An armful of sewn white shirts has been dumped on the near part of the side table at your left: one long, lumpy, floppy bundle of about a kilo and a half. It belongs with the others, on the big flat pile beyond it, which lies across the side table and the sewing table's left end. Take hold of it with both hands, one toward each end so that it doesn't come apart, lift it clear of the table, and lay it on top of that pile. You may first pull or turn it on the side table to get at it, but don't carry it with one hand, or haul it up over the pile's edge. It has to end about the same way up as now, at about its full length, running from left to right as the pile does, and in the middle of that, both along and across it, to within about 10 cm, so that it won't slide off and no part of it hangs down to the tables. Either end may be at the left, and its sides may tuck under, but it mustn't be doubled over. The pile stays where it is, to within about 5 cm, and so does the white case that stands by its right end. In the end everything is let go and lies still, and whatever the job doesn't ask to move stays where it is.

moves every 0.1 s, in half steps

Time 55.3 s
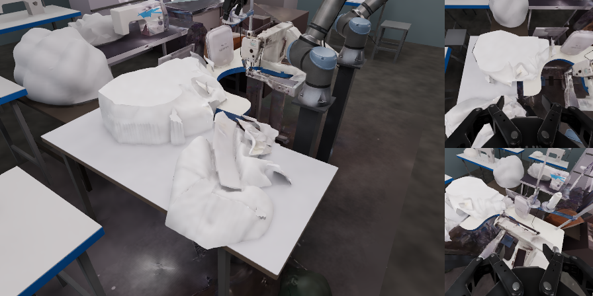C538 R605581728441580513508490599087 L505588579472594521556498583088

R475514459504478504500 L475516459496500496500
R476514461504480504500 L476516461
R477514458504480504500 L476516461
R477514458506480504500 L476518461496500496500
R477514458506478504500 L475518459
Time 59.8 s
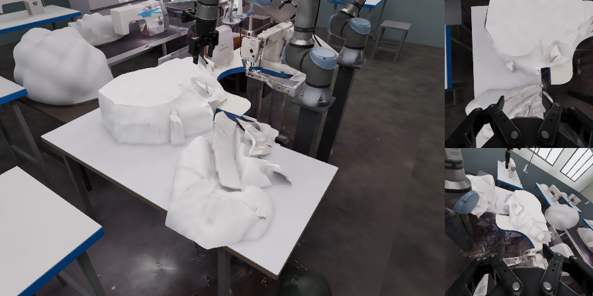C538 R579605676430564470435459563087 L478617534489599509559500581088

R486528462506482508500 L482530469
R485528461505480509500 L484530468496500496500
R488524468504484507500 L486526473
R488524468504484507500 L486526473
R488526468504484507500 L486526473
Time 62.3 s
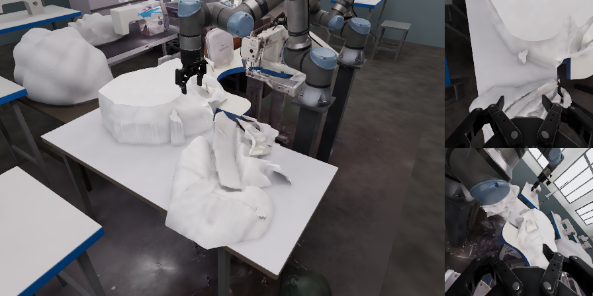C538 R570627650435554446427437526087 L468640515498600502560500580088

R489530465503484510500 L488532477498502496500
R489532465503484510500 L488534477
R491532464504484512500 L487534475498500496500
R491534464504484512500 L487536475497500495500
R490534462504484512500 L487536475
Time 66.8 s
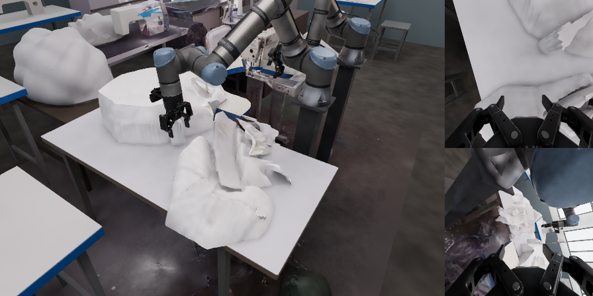C538 R561662616458542419453414480087 L456676493511599494562498578088

R498508492 L499508494
R498508492 L499508494
R498508492501496502500 L497508495
R498508492 L497508495
R498508492 L497508495
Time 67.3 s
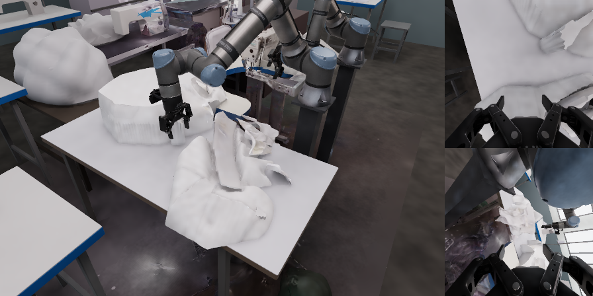C538 R560663615459541419454414479087 L456676493511599493562498578088

R499506494499496503500 L497508495
R499506494 L500506496
R500504496 L500504496
L500504496
L499502498
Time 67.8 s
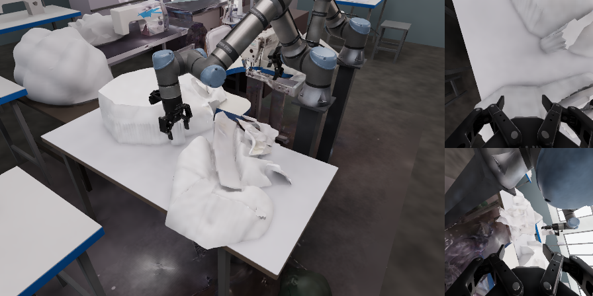C538 R560663614460541418455413479087 L456677492511599493562498578088

L499502498
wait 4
R499504498 L502512499497500499500
R497508495501498502500 L502524499496502497500
R498510492502496504500 L504536498
R497512490500496504500 L505544502496502496500
R498512487500496504500 L504546503
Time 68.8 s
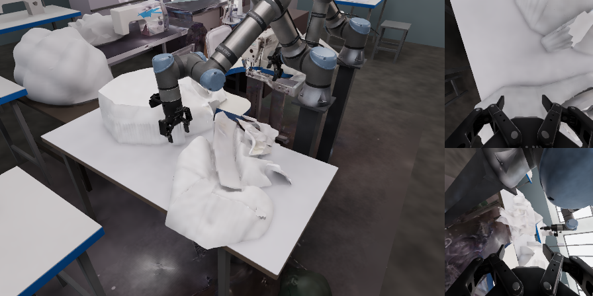C538 R560665613460540418456413478087 L456681491512599491563499578088

R499512489500496504500 L504548503
R499512489 L504548503497500495500
R500510491500496504500 L505550502
R498510492 L505550502496500496500
R498510492 L505550502
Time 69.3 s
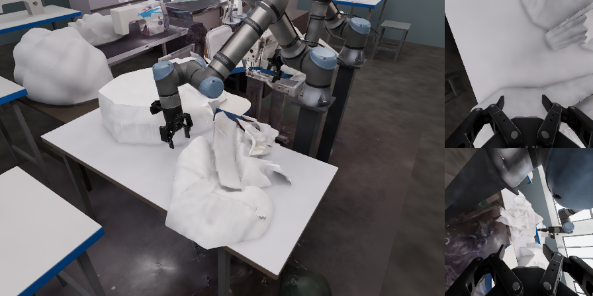C538 R560666612461540417459412478087 L456688491514598490563499578088

R498510492500496504500 L505550502496502496500
R500510491 L505552502
R500510491 L505552502
R501506493 L504540503
R498508492499496503500 L504540503498500496500
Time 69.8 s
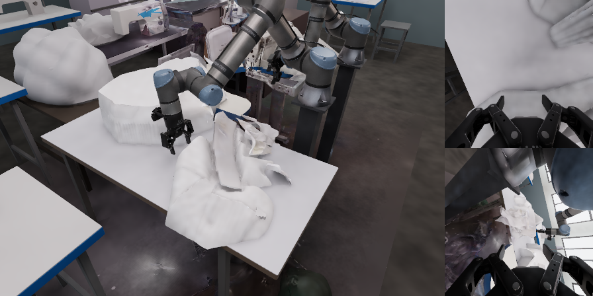C538 R559668611461539416460411477087 L457695491516598488563499577088

R498508492 L504540503496500497500
R497510490500496504500 L505544502496500496500
R497512490500496504500 L505546502
R497512490500496504500 L505548502496502496500
R499512489500496504500 L505550502
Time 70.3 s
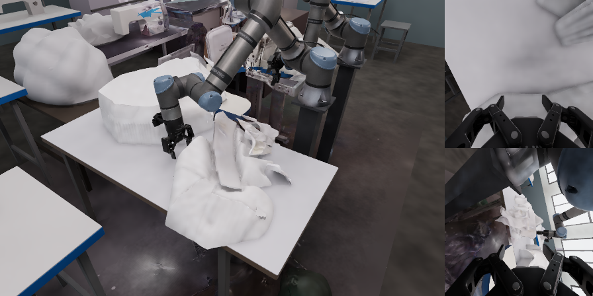C538 R559669610462538416463410476087 L457701491517597486563500577088

R499512489500496504500 L505550502496502496500
R499514489500496504500 L505550502
R500510491 L504538503
R499512489500496504500 L509532495498498496500
R499512489498496505500 L516526487
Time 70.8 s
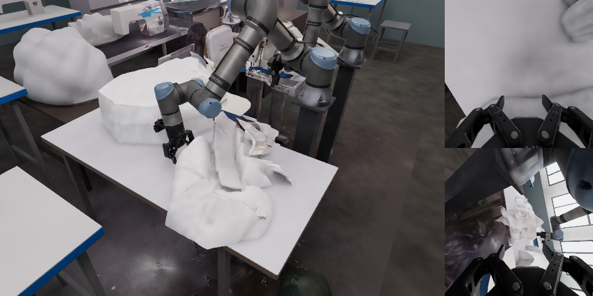C538 R559671608463537415465410476087 L458708490519597484564500577088

R498514487498494505500 L521524480499494498500
R497516486498494505500 L527524473499494498500
R497518486499494507500 L530524471499494498500
R497518486499494507500 L533524472499494498500
R498518487501494506500 L531522473499494498500
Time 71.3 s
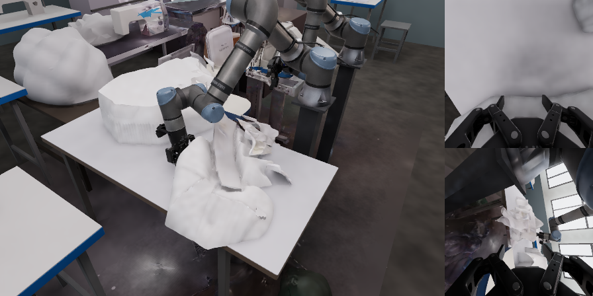C538 R558674606464535414469408475087 L462711487520597484562500579088

R500516487501494506500 L533516472499492498500
R498516487500494504500 L534512469499492498500
R497516486500494504500 L536508469499492498500
R497516486498494505500 L537504468499492498500
R497516486498494505500 L538502465499492498500
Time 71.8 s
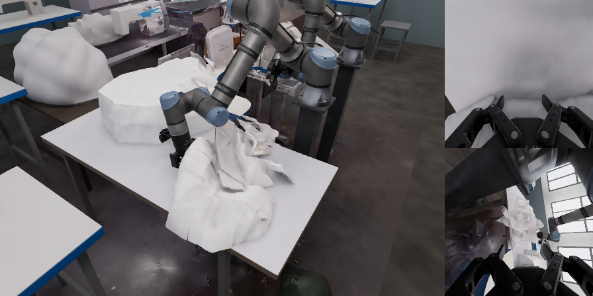C538 R558676605466534412472407475087 L466713482521597485559500581088

R497518486499494507500 L538500465500492500500
R499518485501494506500 L537498463500490500500
R499514489500496504500 L530498471500492500500
R499514489500496504500 L530496471500492500500
R498514487500496504500 L530496471500492500500
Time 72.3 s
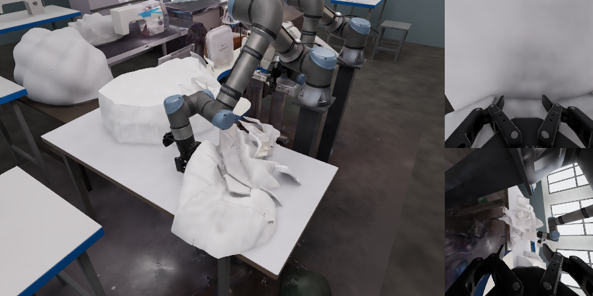C538 R557678603467533412475407474087 L471714477522596486555500583088

R498514487500496504500 L534496469500490500500
R497516486500494504500 L536496469500490500500
R497516486499494507500 L537496468500488500500
R499516485499494507500 L537496468500488500500
R500516487499494507500 L536496469500488500500
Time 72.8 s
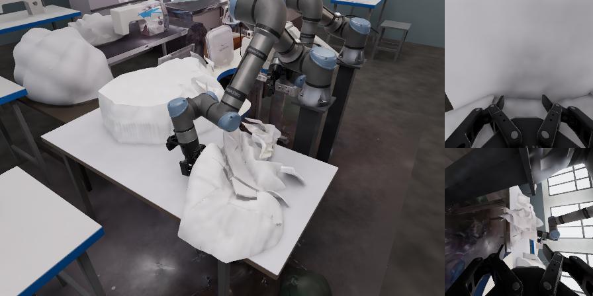C538 R557681601468532411479406474087 L476714473523596487551500586088

R499514489500496504500 L531496473500490500500
R499512489 L530496476500492500500
R499512489499496503500 L527496478500492500500
R500500500500500500500 L500500500500500500500
L500500500
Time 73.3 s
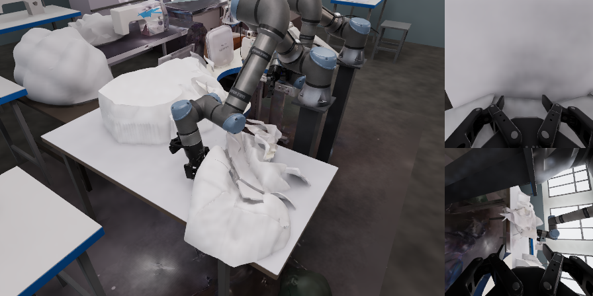C538 R557682600469531410481406474087 L480714469524596488548499588088

R500498500 L496500504
L496500504
hold
hold
hold
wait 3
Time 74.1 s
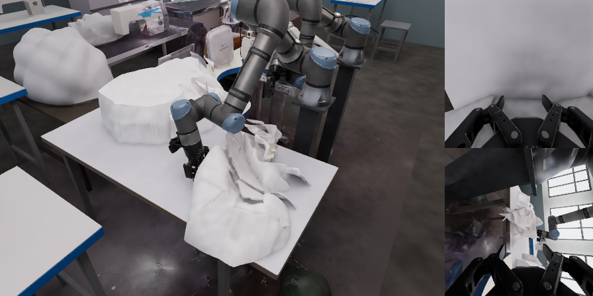C538 R556681600469532410481406474087 L479713470523596488549500587088

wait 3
R496498488
R493494477501498502500
R490492467
R486490458500496504500
R487490462500496504500
R486490460501496506500
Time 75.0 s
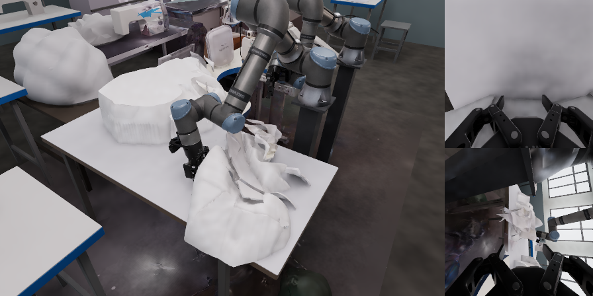C538 R555680596470531410482405473087 L479713470523596488549500587088

R486488458501496506500
R485488456503496505500
R484488454502496504500
R484488454502496504500
R483488453500496504500
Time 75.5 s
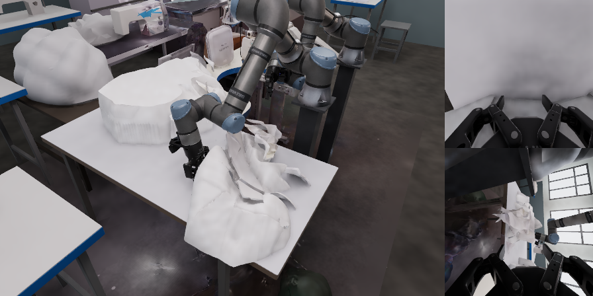C538 R553679590471532410485405472087 L479714470523596488549500587088

R483486453501496506500
R486488458500496504500
R488496459500496504500
R490502458500496504500
R491508455500496504500
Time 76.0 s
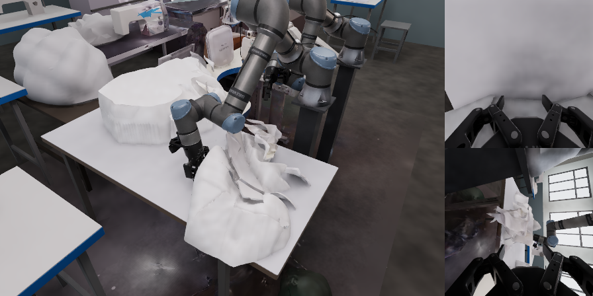C538 R551677583472531409488405472087 L479714470523596488549499587088

R491516455500496504500
R492520453498496505500
R492520453498496505500
R493520454498496505500
R497528463497496504500
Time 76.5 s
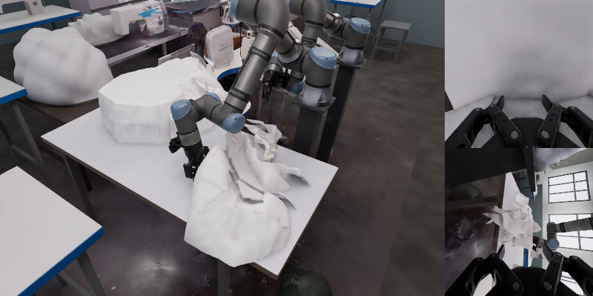C538 R550679577473530408491404472087 L480714470523596488549499587088

R502534472
R505542479496496502500
R508546485
R509548487495496503500
R510550488495498503500
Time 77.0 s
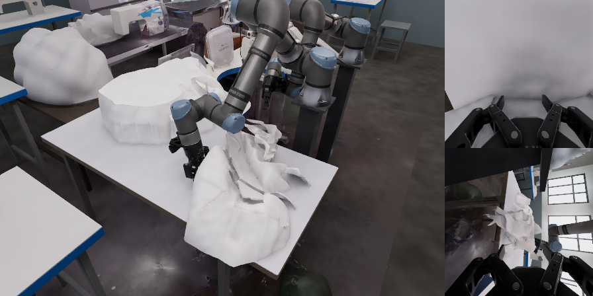C538 R550685574475528407492404473087 L480714470523596488549499587088

R512550487495498503500
R510544488
R511544490496498500500
R509544491
R510546493496498500500
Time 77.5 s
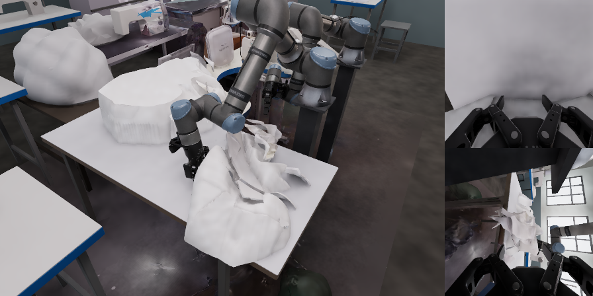C538 R551691572475525407493403476087 L480714470523596488549499587088

R512550492
R512550492495498503500
R512552492495498503500
R512550492495498503500
R512544492
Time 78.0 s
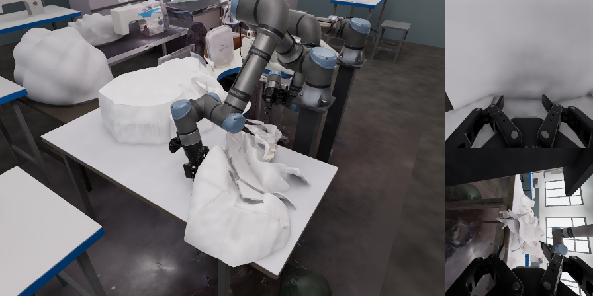C538 R553698571476523406494403478087 L480714470523596488549499587088

R510542493
R510538493496498500500
R508536494
R509534495
R509532495
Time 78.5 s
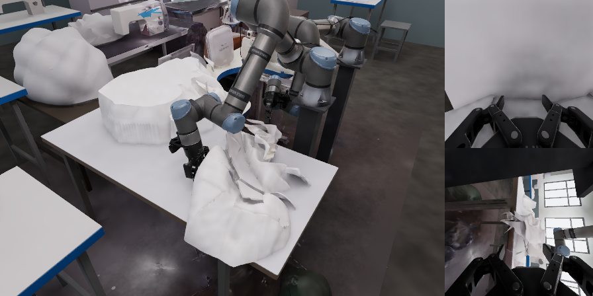C538 R554703570476521405495402480087 L480714470523596488549499587088

R509530495498498501500
R507526496
R507524496
R505522497498498501500
R505520497
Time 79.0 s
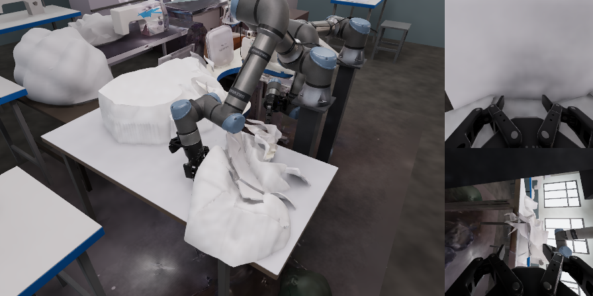C538 R555707570477520405495402480087 L480714470523596488549499587088

R505520497
R505518497
R505516497497500499500
R505514497
R504514498
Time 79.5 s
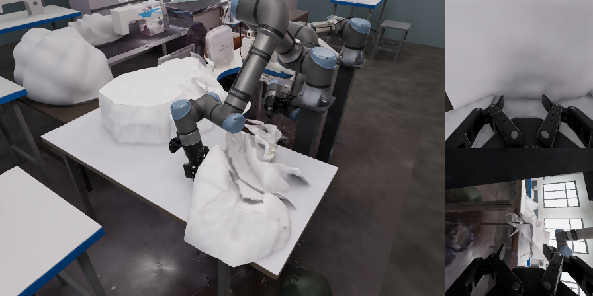C538 R555709570477519405495402481087 L480714470523596488549499587088

R504512498
R504512498
R504512498
R503512496498500501500
R503512496
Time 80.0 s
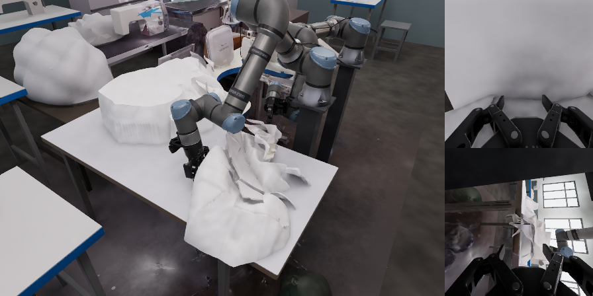C538 R556710569477519404495402482087 L480714470523596488549499587088

R504512498
R504512498
R504512498
R504512498
R502510499
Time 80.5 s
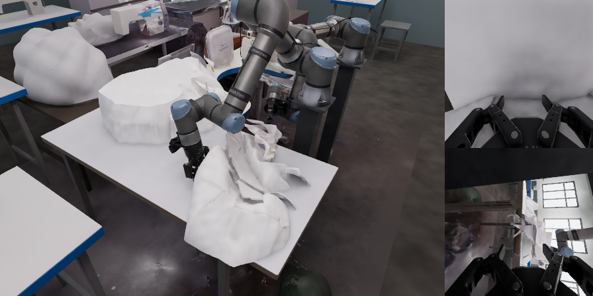C538 R556711569477518404495402483087 L479714470523596488549500587088

R502508499
R502506499
R502506499
R502504499
R502504499
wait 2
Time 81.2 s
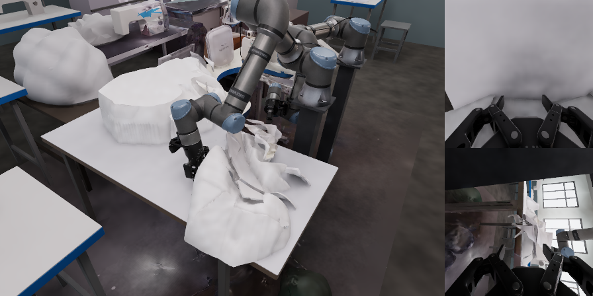C538 R556712569477518404495402483087 L479714470523596488549500587088

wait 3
R496500488498496501500
R495500478496494500500
R494500470495492498500
R495502462493492499500
R494502458492490497500
R493502454492490497500
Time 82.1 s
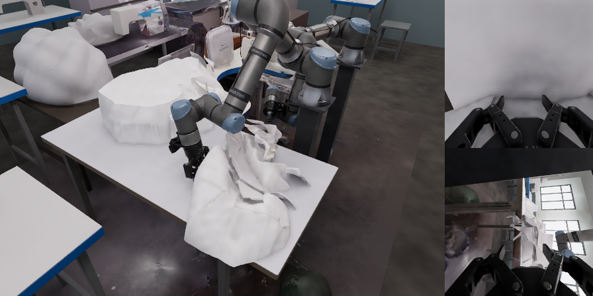C538 R555712564481515403496401486087 L479714470523596488549500587088

R493502454492490497500
R493502459495492498500
R494500461495492498500
R495500464495492498500
R496498466495492498500
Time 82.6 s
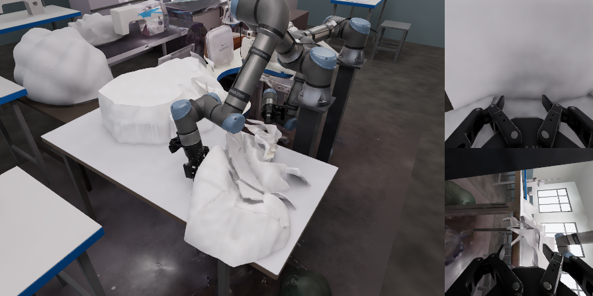C538 R554712558485512402495401489087 L479714470523596488549500587088

R497498468495492498500
R498498470496494497500
R497498472497494499500
R498498474
R499500480
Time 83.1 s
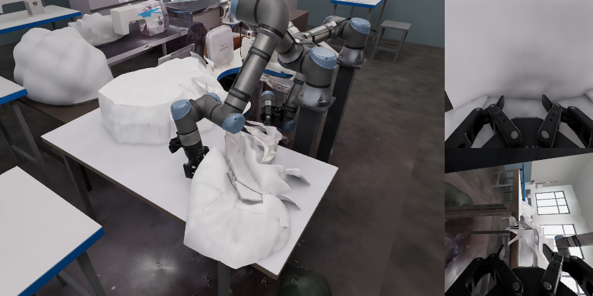C538 R554712554488510401495401491088 L479714470523596488549500587088

R498498483497496499500
R499498485
R499498485
R499498485499496498500
R500498487
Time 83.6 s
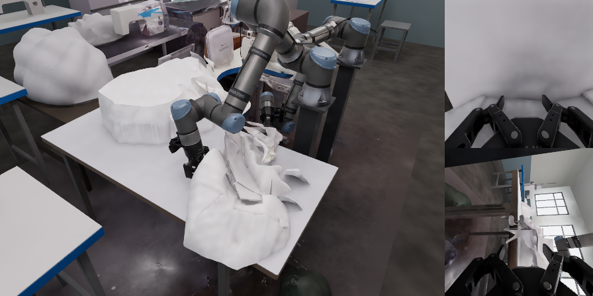C538 R554712552490509401495400492088 L479714470523596488549500587088

R500498487
R501500488499496498500
R501500488
R502500490
R502500490
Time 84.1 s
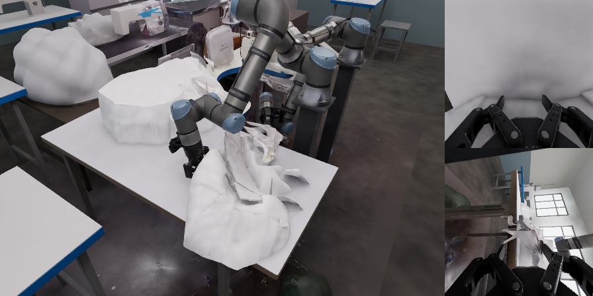C538 R554711550491508401495400492088 L479714470523596488549500587088

R500500491
R500500491497498499500
R500500491
R500500491
R500498491
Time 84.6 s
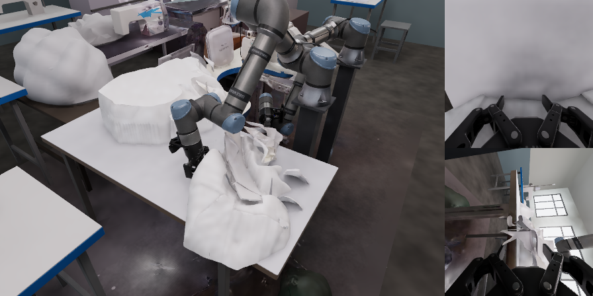C538 R554711549492507401494400493087 L479714470523596488549499587088

R501498493
R501498493
R499500494500498500500
R500500496500498500460
R499500498500498500460
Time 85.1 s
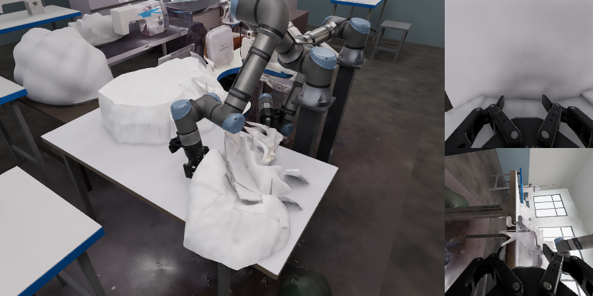C538 R554711547493507401494400493087 L479714470523596488549499587088

R499500498500498500460
hold
R500502500500500500460
R500504500502500499460
R501504502502500499460
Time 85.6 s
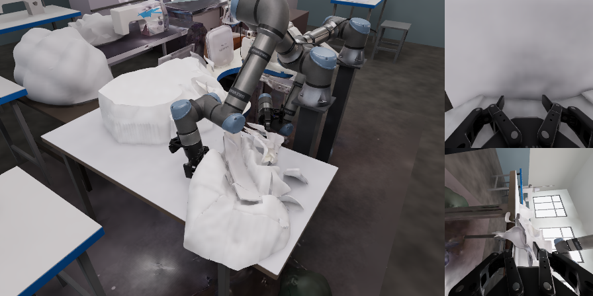C538 R553710547493507400495400494048 L480714470523596488549500587088

R501502502502500499460
R501502502501500497460
R500502500
hold
hold
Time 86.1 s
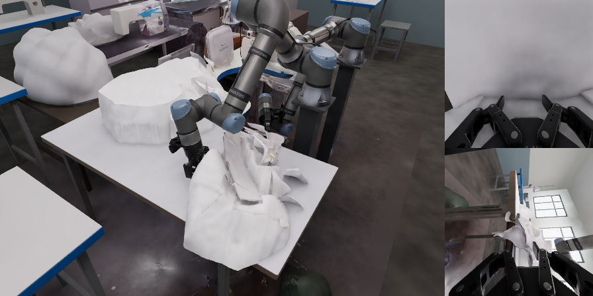C538 R553711547493507400495400493047 L480714470523596488549500587088

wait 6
R500502504 L511500495500494500500
R498500510502502499490 L521500487500490500500
R498498514502504499490 L531500482500486500500
R497496517 L540498477500484500500
R496494518501506497490 L544496476500484500500
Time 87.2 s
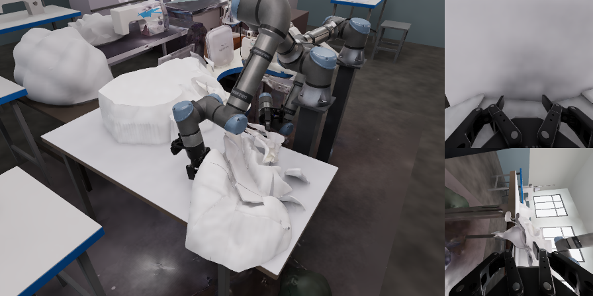C538 R554710548493507401494400493047 L482714468524596489544499590088

R494494519501506497490 L546496477500484500500
R494492519503506496490 L546496477498484501500
R493492517503506496490 L546496477498484501500
R493492517 L546498477498484501500
R494490514 L545498477500484500500
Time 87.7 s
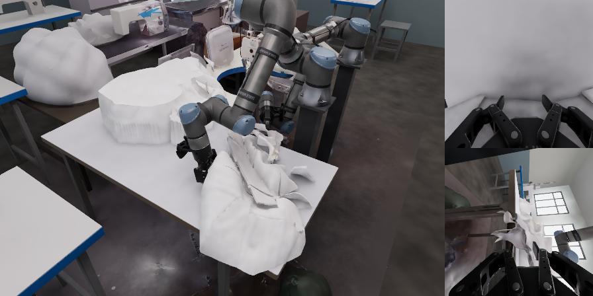C538 R553710551490509401492401492047 L489714465524597491537500593088

R494490514 L541498479500484500500
R495490512 L532498484500488500500
R496490511500504500490 L529498487500490500500
R496490511 L529498490500492500500
R496490511 L529498490500492500500
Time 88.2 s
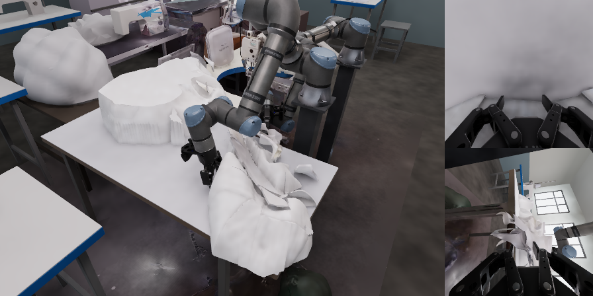C538 R553710552490510401491401491047 L494714463525597492532499595088

R494490510500504500490 L529498490500492500500
R494490510 L526496489500492500500
R494490510 L524496490498494501500
R494490510502504499490 L522498491
R495490507 L521498492498494501500
